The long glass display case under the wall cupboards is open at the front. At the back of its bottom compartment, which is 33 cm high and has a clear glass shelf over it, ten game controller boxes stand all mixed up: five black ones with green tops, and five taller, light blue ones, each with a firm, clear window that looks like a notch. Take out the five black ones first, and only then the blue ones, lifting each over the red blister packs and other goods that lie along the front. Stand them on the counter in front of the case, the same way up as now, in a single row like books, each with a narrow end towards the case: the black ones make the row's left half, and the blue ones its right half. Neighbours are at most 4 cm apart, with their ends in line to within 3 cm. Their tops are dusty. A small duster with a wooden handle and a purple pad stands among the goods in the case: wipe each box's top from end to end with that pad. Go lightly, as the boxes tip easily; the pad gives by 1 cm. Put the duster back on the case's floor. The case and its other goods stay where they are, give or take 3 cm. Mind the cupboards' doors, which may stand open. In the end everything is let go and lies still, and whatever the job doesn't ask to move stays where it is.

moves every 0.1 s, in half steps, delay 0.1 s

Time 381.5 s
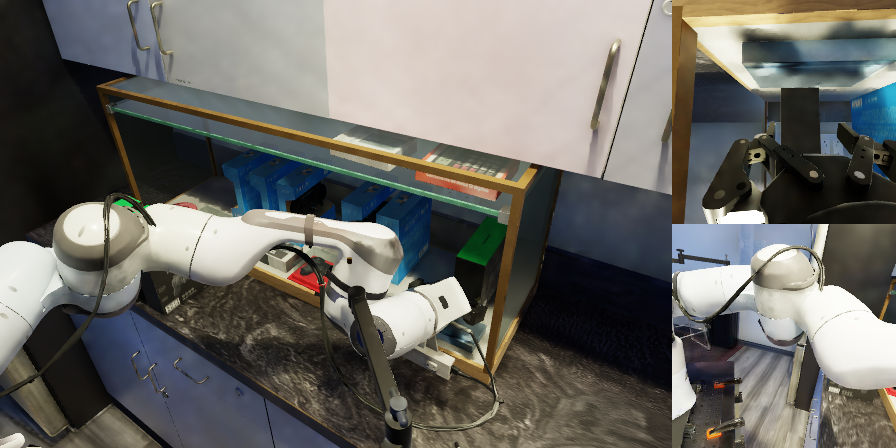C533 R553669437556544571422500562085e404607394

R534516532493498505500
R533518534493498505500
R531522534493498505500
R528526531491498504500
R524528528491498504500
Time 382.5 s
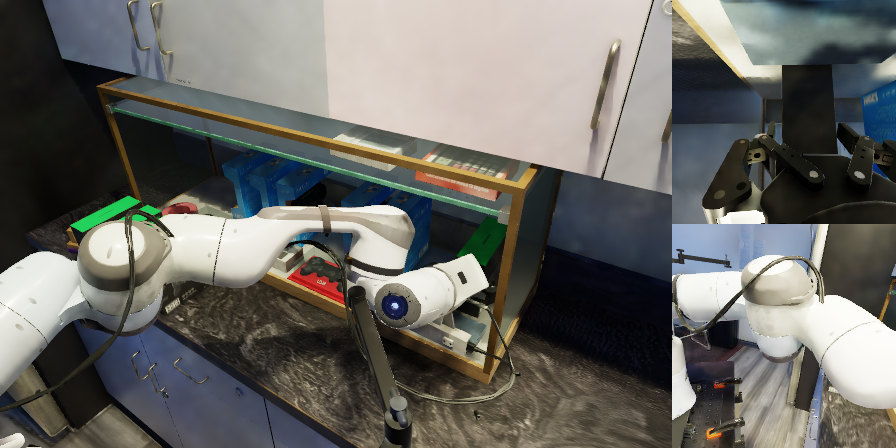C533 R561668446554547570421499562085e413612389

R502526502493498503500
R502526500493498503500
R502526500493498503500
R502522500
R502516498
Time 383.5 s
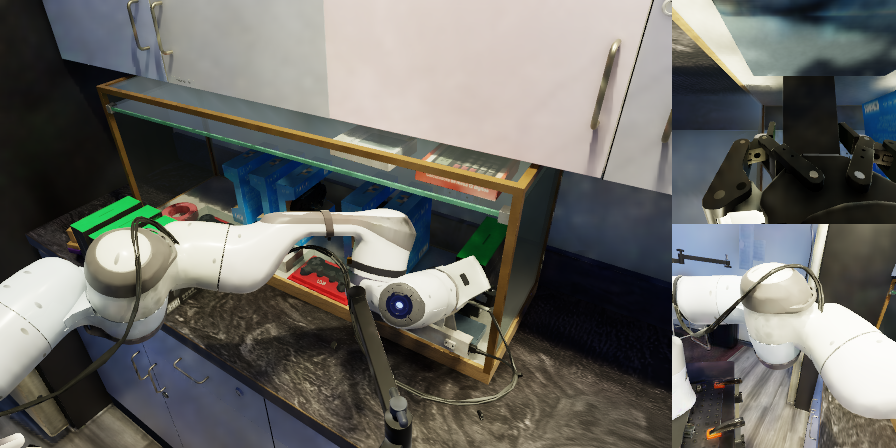C533 R562671447553550569421500561085e414615388

hold
hold
hold
R498500500500500500460
R498500500500500500460
R498500500500500500460
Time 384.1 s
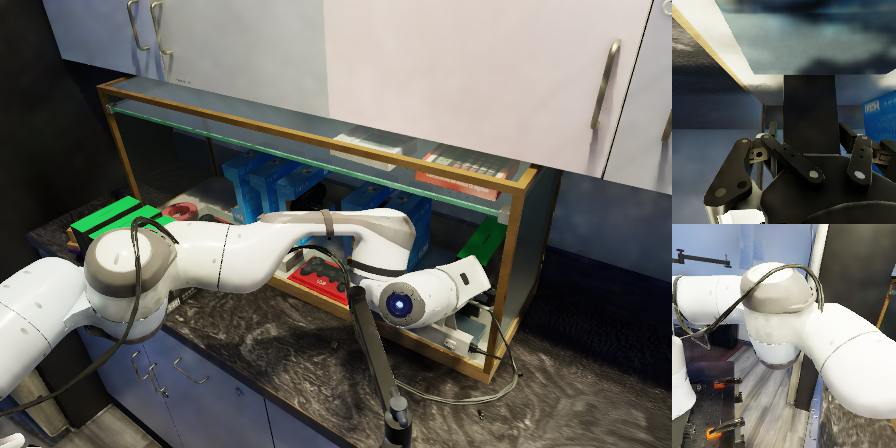C533 R562671447553550569421500561077e414615388

R498500500500500500460
R498500500500500500460
R498500500500500500460
R498500500500500500460
R498500500500500500460
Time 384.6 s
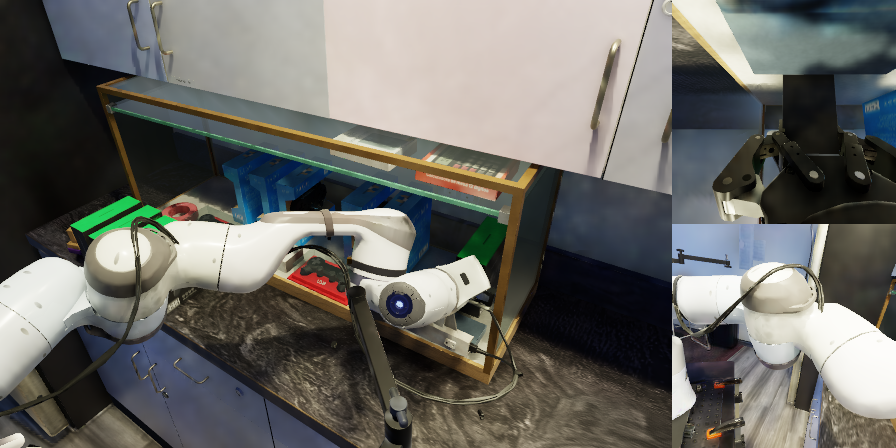C533 R562671447553550569421500561060e414615388

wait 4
R492486498505502497490
R488474499508502494490
R475462503510506492490
R466450507512510490490
R456440513512512490490
R451434516512514490490
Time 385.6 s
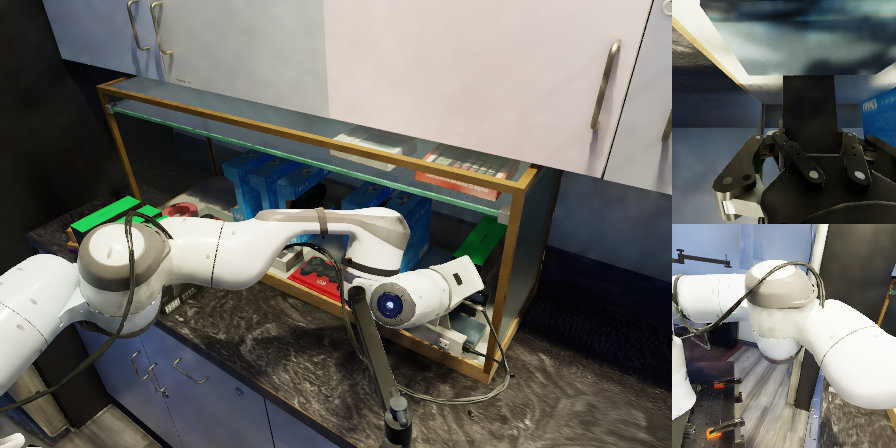C533 R559670447555548568422500563060e410613391

R448432513510516490490
R446434511510516492490
R445438506508516492490
R446442502508516494490
R445444498508518494490
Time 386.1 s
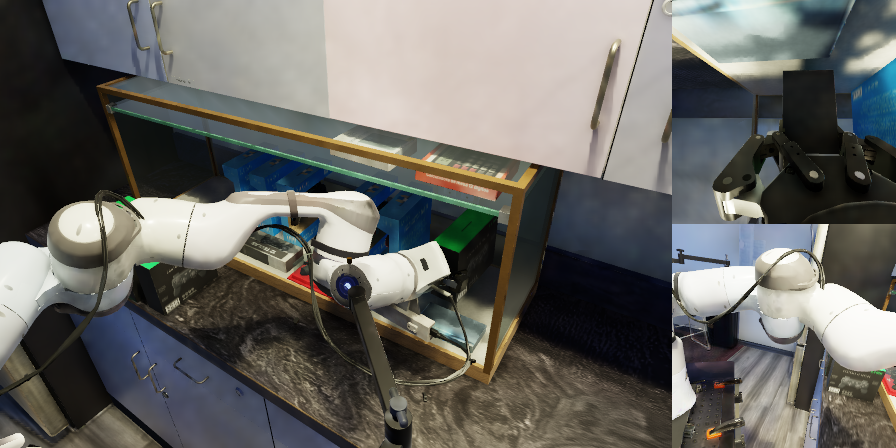C533 R550664451563546563429502570060e398608397

R444444496507518495490
R440446493507520495490e430442511
R437446490507520497490
R436446486509520498490
R433450481508520500490
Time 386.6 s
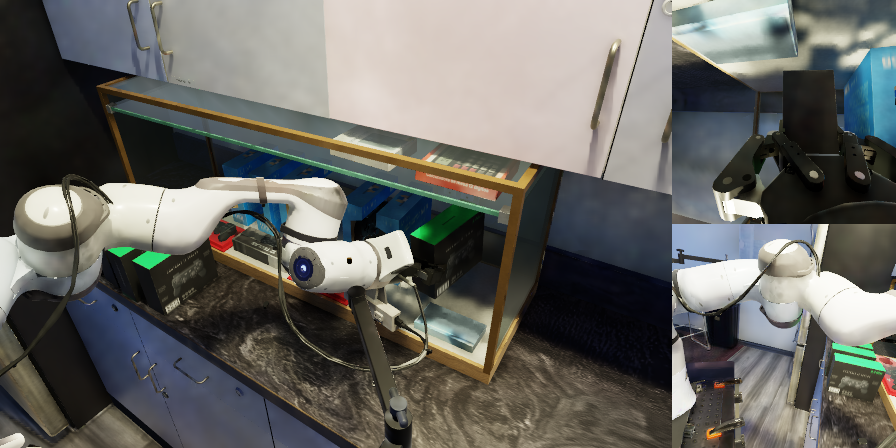C533 R539660451571545554437505578060e386602401

R433454477508520500490
R434456473508518500490
R435458471510518500490
R435458469510518500490e427464498
R439458470509516498490e429468496
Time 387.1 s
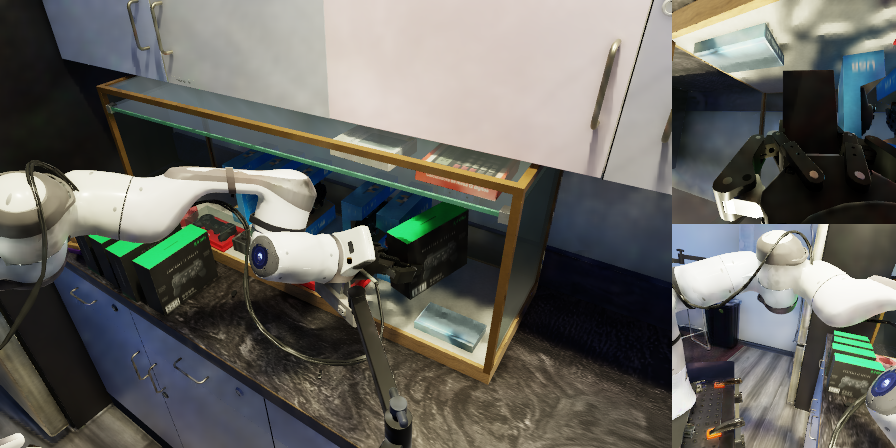C533 R527657448576545546446505584060e374597402

R441458472509514498490
R443460473509514498490
R445462473508512500490
R445460473508512500490e437476490
R446460476510512500490e437480490
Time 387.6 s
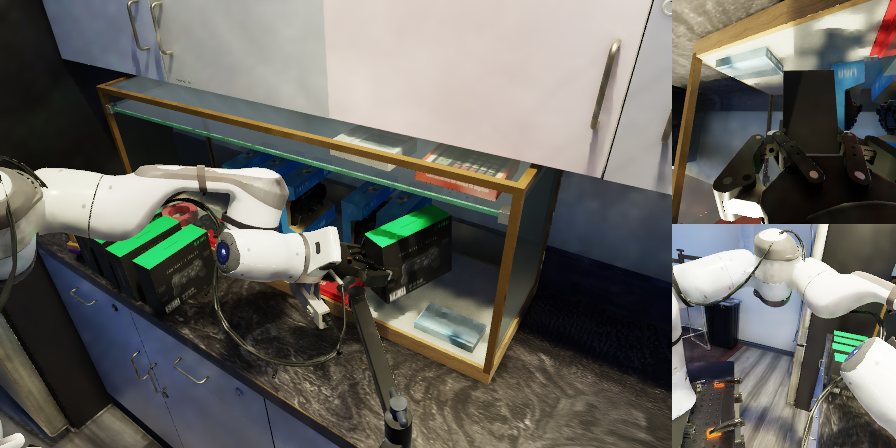C533 R516655443580545539454506588060e362595402

R444462477509510498490
R443464479509510498490
R443466481507508497490
R444464483507508497490
R446464486509506498490
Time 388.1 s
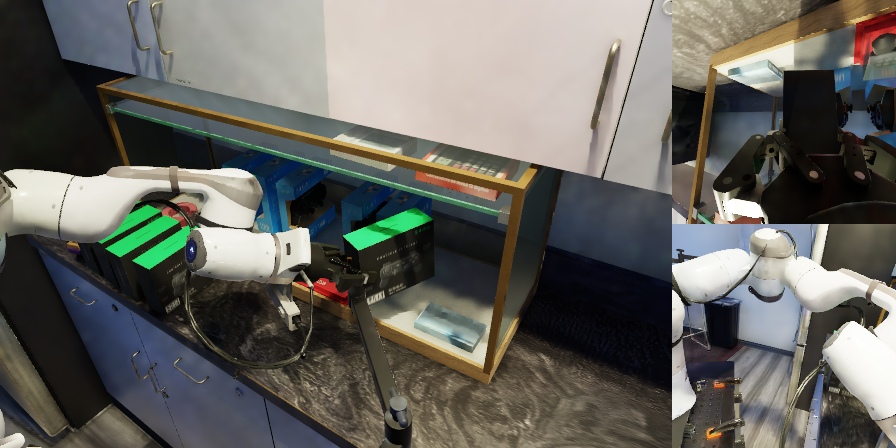C533 R505653439582545535458506591060e351594401

R445464488509506498490e436494484
R443464489511506498490e435494481
R443464489509504498490
R443466491507502497490
R444466494505502497490
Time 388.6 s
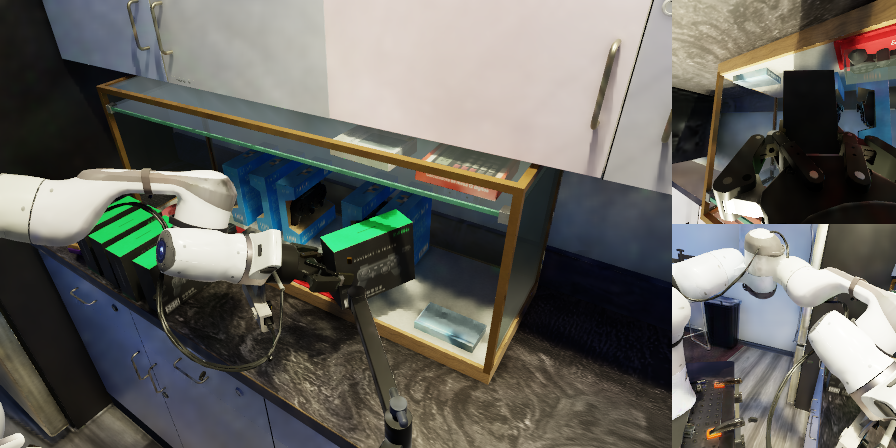C533 R494652437583545533461505592060e341593398

R464468496507502497490e454502484
R482468498507502497490e472504490
R498470498507502497490
R508470500505502495490
R510470502505502495490
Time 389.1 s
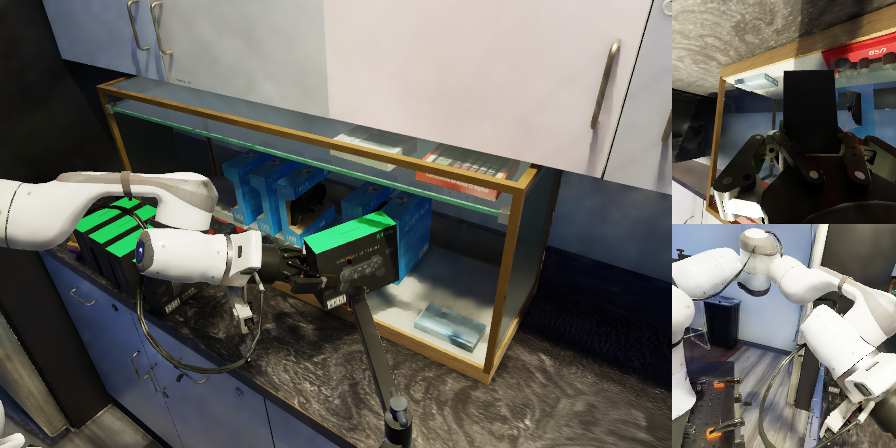C533 R487652436583545533461504592060e334593395

R509470504505500495490
R507474506
R503484507
R500494508
R498500508
